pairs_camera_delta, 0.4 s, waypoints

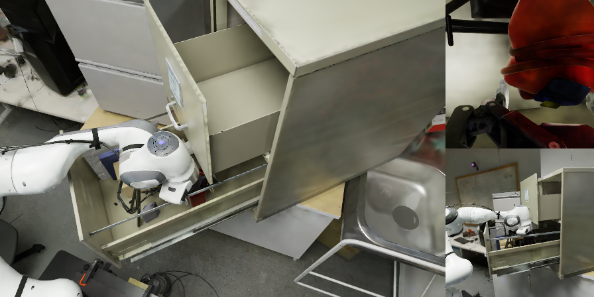R -81 161 980, 17 49 86, 90 -43 7, 91. Camera 1107, -1 -56 -83

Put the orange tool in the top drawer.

position x=+0 y=+1 z=-1 rotation rx=-0.3 ry=-0.1 rz=+0.6 grip=-54
